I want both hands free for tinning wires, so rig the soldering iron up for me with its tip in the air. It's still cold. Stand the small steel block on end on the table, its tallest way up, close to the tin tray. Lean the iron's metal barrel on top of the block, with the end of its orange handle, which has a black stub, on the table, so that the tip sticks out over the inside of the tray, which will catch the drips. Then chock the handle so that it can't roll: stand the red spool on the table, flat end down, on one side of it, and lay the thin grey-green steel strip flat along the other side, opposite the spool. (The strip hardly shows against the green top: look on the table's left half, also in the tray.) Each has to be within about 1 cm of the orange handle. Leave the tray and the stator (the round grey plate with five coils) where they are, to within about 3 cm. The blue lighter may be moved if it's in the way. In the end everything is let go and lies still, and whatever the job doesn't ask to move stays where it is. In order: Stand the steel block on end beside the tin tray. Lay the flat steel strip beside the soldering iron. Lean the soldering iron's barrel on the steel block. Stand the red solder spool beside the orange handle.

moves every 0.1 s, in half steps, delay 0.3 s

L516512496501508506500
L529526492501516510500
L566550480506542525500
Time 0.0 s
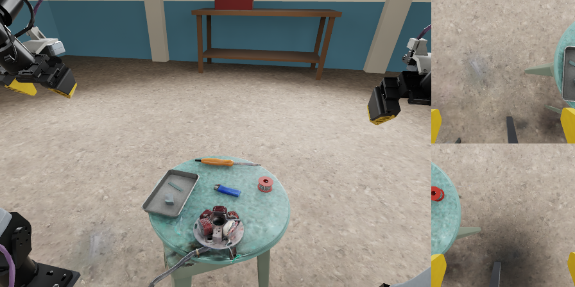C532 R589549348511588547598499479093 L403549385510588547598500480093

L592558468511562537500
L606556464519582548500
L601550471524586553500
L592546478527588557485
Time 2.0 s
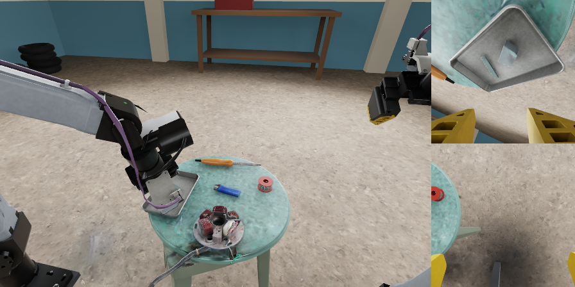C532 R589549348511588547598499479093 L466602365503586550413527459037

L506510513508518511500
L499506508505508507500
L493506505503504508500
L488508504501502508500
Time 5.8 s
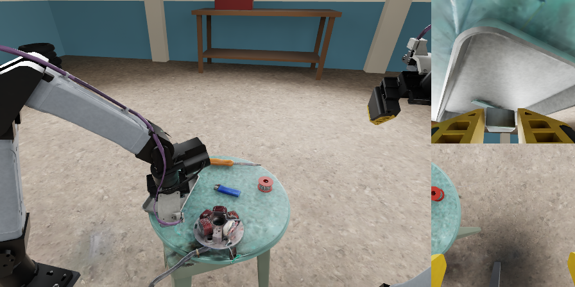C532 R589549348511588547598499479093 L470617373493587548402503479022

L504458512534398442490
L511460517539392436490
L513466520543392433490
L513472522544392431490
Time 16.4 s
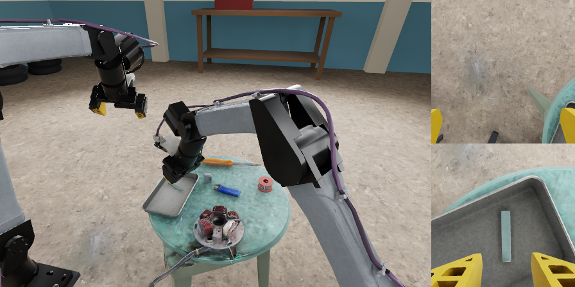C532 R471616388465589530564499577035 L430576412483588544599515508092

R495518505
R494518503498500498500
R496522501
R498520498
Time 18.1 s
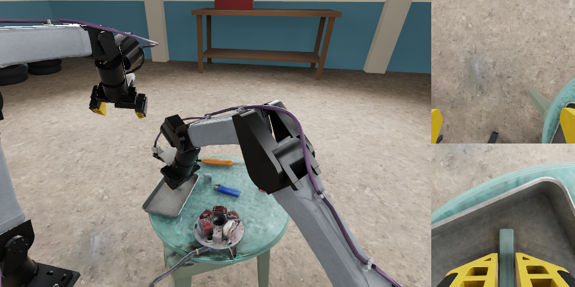C532 R468626391467590527564500577009 L430576412484588544599514508092

R517446506501484496491
R532414511503466490491
R580396523502442484491
R628400530499424482491
R677438525495414481491
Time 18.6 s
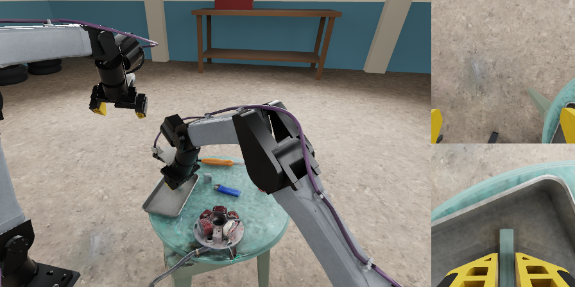C532 R468624390468591526561499579009 L430576412484588544599514508092

R696462516491408483491
R686492499491402493492
R666506488492396503492
R624532478496404511491
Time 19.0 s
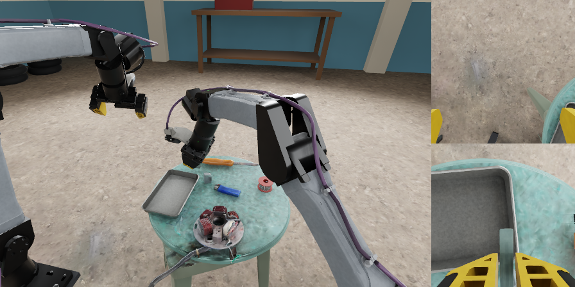C532 R485611399467593518533493594009 L430576412484588544599514508092

R590548477498414516491
R543542476496438517491
R512534474494460513491
R497512476493476509491
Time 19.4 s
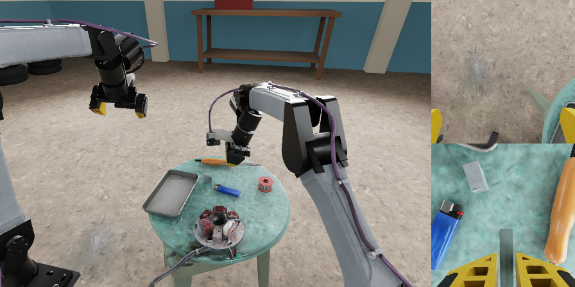C532 R513615403465594502492495600009 L430576412484588544599514508092

R497488482497488508491
R498476486497494508491
R498474488497496507491
R498474488497498507491
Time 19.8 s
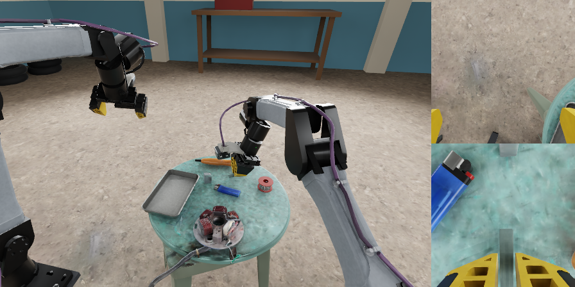C532 R517624401463593493473497596009 L430576412484588544599514508092

R498474488497498507491
R501476490
R501476494
R502478498
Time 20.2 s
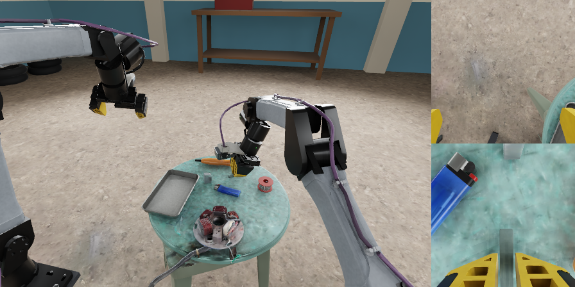C532 R516624400462592492471497596009 L430576412484588544599514508092

R500478500
R501480504
R501480506
R501482506
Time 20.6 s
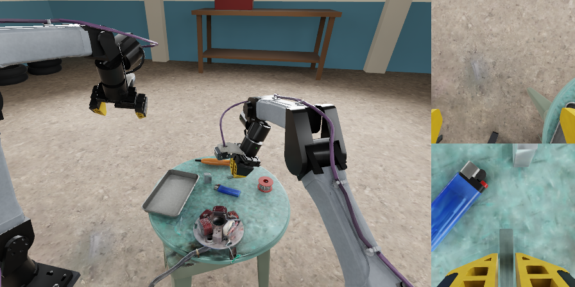C532 R516623398461591489470499596009 L430576412484588544599514508092

R501482506
R501488506
R503496504
R502502502
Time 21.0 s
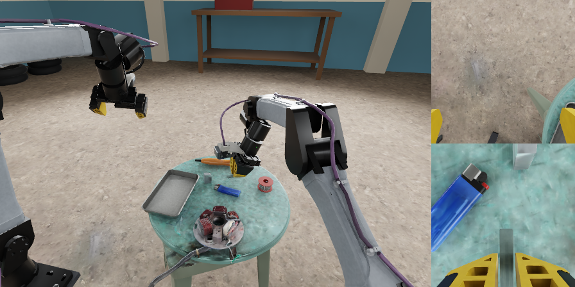C532 R515622399460591489470498596009 L430576412484588544599514508092

R502504502
R502504502
R502504502
R502504502
R502504502
R502504502
R502504502
hold
R500512500
R500522498498498498491
R499528496
R499534496495498497491
R499538496495498497491
R499542496493498497491
R499542496493498497491
R499544496493498497491
R499546494493498497491
R501548492492498497491
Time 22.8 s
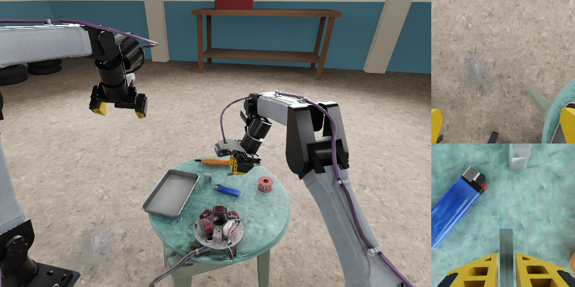C532 R516620399460591491471497596009 L430576412483588544599514508092

R501550492492498497505
R501550492492498497500
R499546494493500497514
R499532496
R500516498500500498506
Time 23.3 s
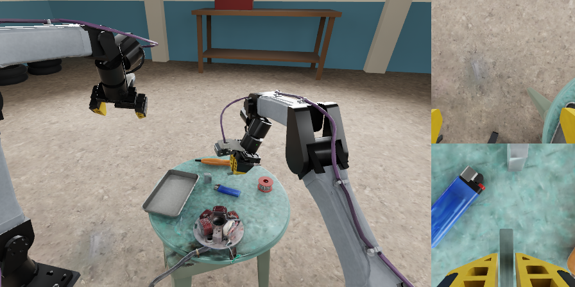C532 R515621399460591490470497595009 L430576412483588544599514508092

R500510498
R500486498502500500500
R500466498504500499500
R505424507509512505506
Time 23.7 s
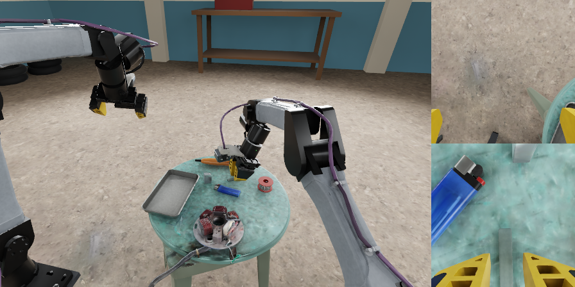C532 R516626399460591489470499595021 L430576412483588544599514508092

R509384517511524508506
R504372542523552519516
R500366569533578532513
R485396593533576534510
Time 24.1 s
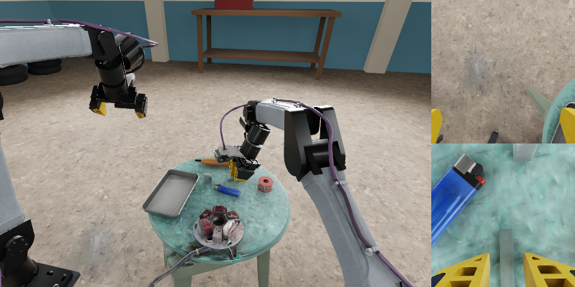C532 R516626399460591489471499596024 L430576412483588544599514508092

R468422626535564531500
R462454613528542524500
R465474582519526517500
R475490548510514513500
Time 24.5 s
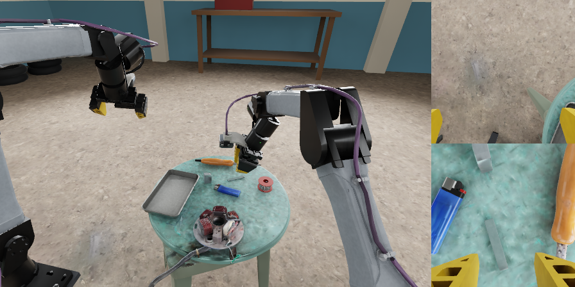C532 R517615404454589508501491600041 L430576412483588544599514508092

R482490529505508509500
R483480521507504509500
R483470521509504509500
R483470521509502509500
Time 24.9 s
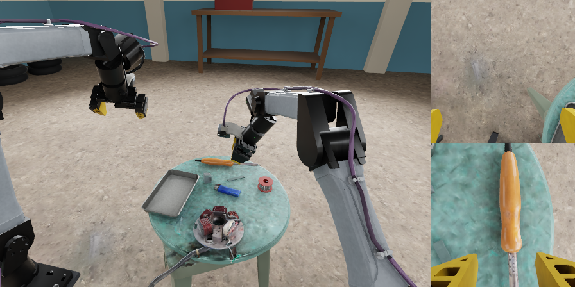C532 R515615414452585521515485598041 L430576412483588544599514508092

R485470518507502509500
R484472514507500507500
R487482510505500505500
R492494501
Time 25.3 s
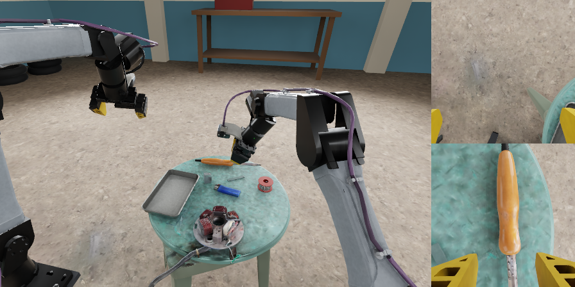C532 R515614415451584522516484597041 L430576412483588544599514508092

R496498499
hold
hold
hold
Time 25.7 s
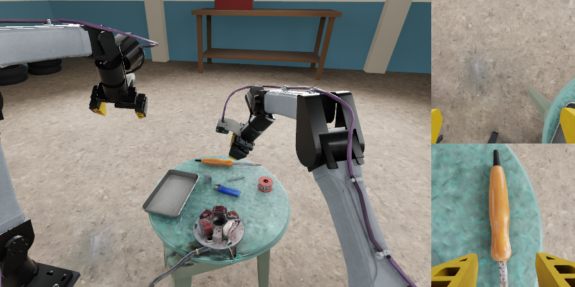C532 R513612417449582524517482597041 L430576412483588544599514508092

R496514501
R490528503498498498500
R481552505496496499500
R473576508492496497500
R477574505492496497500
